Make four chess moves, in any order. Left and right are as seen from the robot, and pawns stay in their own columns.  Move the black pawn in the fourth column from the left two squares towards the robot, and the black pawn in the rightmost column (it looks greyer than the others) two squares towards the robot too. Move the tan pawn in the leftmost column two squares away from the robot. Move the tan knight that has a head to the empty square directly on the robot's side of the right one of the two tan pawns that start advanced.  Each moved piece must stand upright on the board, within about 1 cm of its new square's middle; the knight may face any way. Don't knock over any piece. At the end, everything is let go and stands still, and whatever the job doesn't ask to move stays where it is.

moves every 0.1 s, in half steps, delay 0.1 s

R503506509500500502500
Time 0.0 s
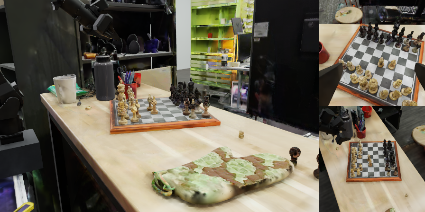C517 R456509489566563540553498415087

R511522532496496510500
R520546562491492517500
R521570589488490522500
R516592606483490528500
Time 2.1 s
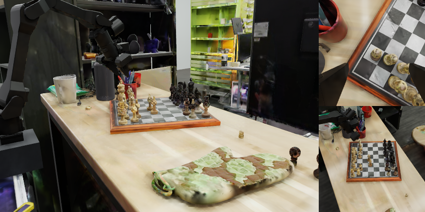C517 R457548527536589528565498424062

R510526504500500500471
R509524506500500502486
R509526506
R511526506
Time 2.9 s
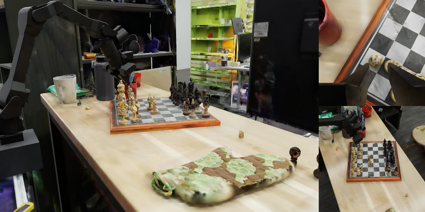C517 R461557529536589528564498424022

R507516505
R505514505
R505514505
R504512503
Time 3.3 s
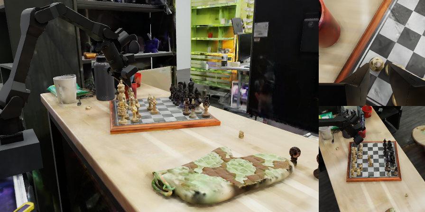C517 R462560530536589528565498424022

R504510503
R504508501
R502506500
R502504500
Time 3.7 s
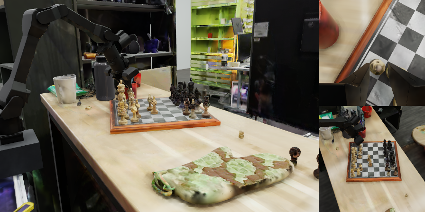C517 R463561531536589528565498424022

R500504500500500500484
R500502500500500500484
R500502500500500500495
hold
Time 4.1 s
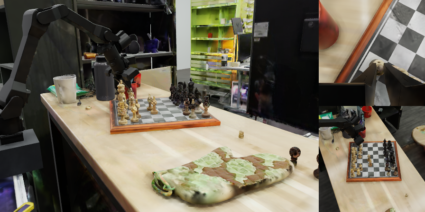C517 R463561531536589528565498424007

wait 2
R500496498
R500490500
R500476500
R500466500
R500474500
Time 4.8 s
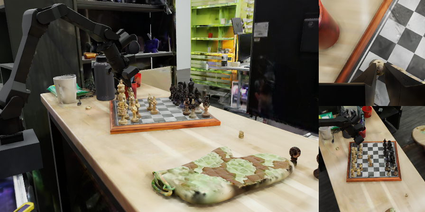C517 R463559531535589528565498424007

R500490500
hold
hold
R510498504
R519496505
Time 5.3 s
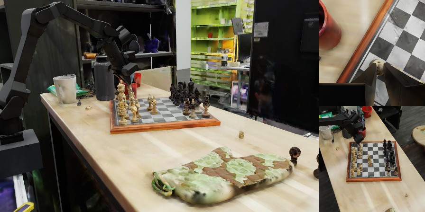C517 R463557531536589528565498424007

R525494506
R523496506
R523496506
R523496506
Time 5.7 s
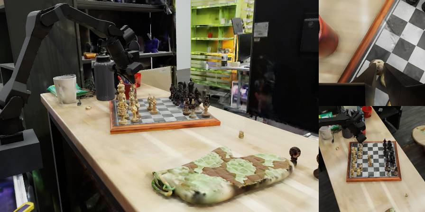C517 R468556532536589528564498424007

R523496506
R523496506
R523496506
R523498508
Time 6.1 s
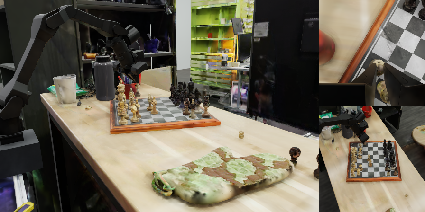C517 R472556533536589528565498424007

R523500506
R523500506
R523500506
R523500508
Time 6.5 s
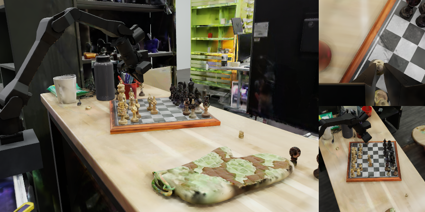C517 R477556534535589528565498424007

R523502506
R523504506
R518512503
R511516504
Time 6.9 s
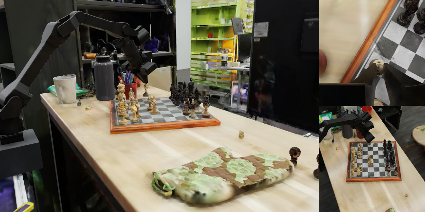C517 R481557536535589528565499424007

R506520501
R502518500
R500512500
R500510500
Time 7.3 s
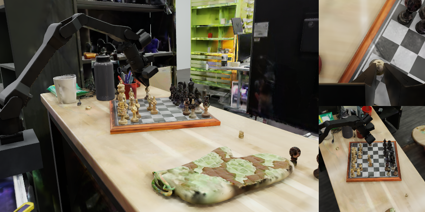C517 R482561536535589528565499424007

R500504500
R500504500
R500502500500500498516
R500502500500500498516
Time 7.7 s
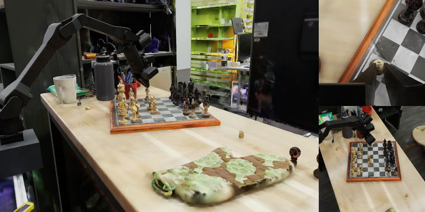C517 R482562536536589528564499424009

R500504498500500500511
hold
hold
hold
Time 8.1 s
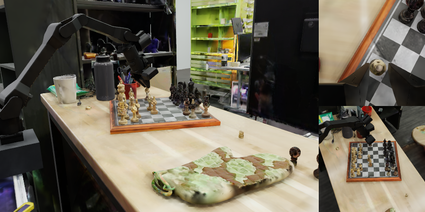C517 R482562536536589529565499424023

hold
R496490497
R494482497
R489460492
R488444488
R484432487
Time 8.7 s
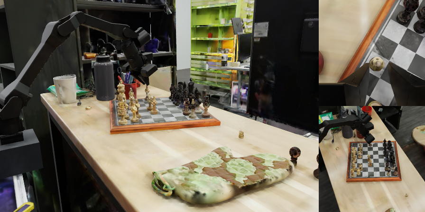C517 R481557535536589528565498424023

R484430487
R491458492
R496484497
hold
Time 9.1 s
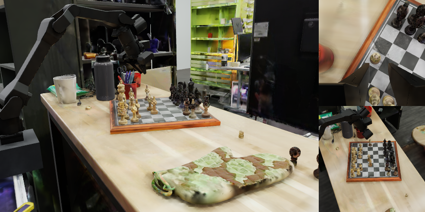C517 R478546533536589529565499424023

hold
hold
hold
R516502493502502498500
R551510472505510493500
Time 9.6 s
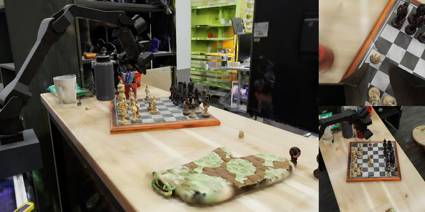C517 R479546533536589529565499424023

R595520443511518486500
R622526418513524482500
R624524404514524480500
R601518410511520482500
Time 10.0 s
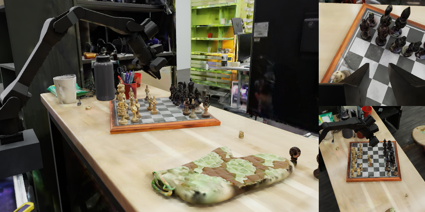C517 R498550520548582530554499416023

R564514438506514487500
R525506474501506494500
R503500496
hold
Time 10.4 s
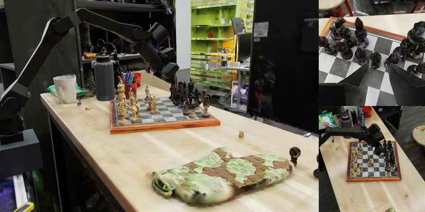C517 R509553510556577529547499412023

hold
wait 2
R508508503
R515518507
R513516504
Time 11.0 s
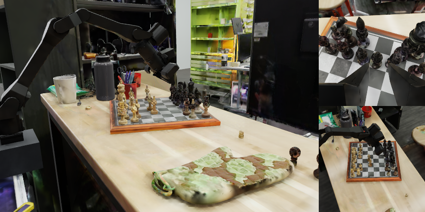C517 R509554511556577529547498412023

R513514506
R515514507
R513514508
R511514506
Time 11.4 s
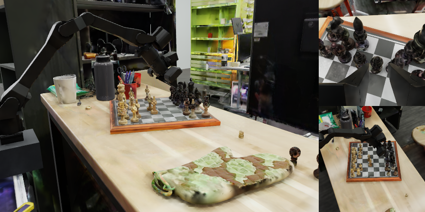C517 R512557512556577529547498412023

R511514506
R511514506
R509512506
R509510506
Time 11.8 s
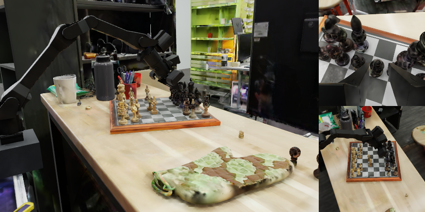C517 R514560513556578529547498412023

R508508503
R506508503
R503506505
R504504503
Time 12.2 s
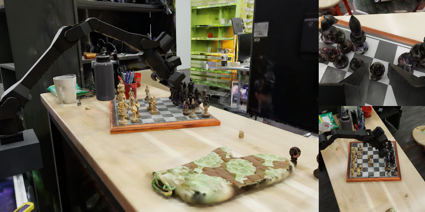C517 R515561513556578529547498412023

R504502503
R502500500502500498483
R500502500502500500483
hold
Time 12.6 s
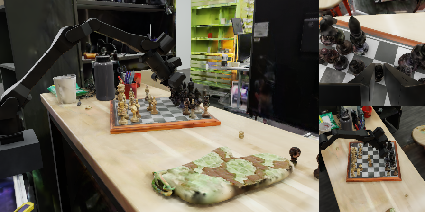C517 R516562514557577529547498412009

hold
hold
hold
R500496500
R500488502
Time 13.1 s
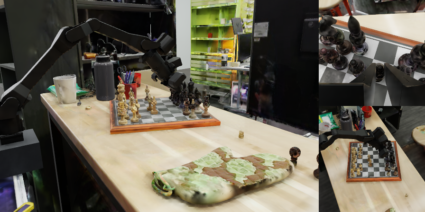C517 R516562514556577529547499412008

R500476500
R500466500
R500478500
R500490500
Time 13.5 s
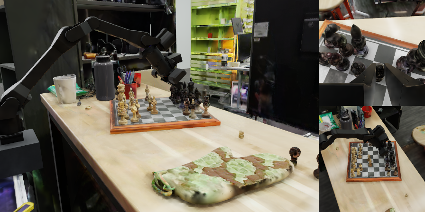C517 R516557514556577529547499412008

hold
hold
R490500496
R481498495
R475500494
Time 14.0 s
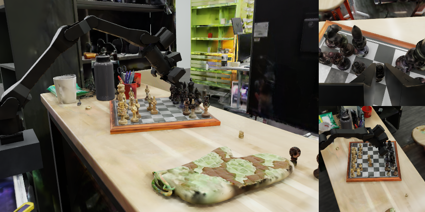C517 R514557513556577529547499412008

R477496492
R477498492
R477498492
R475500494
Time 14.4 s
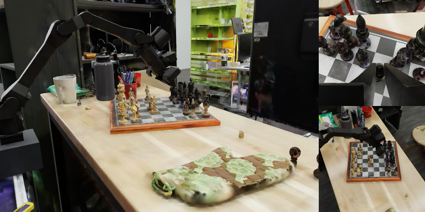C517 R510556512556577529548499412008

R475500494
R475500494
R475502492
R477502492
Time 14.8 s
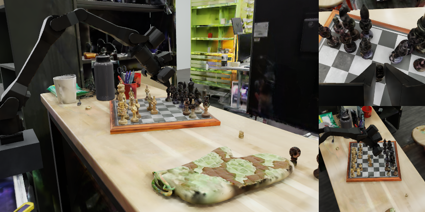C517 R505556511556577529548499412008

R475504494
R477504492
R477506492
R483514495
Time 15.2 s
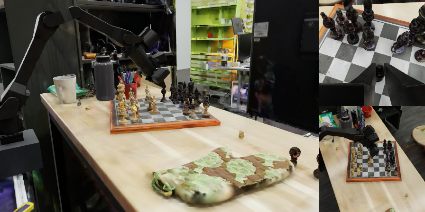C517 R500557509556577529548499412008

R489520496
R494520499
R498518498
R502514498
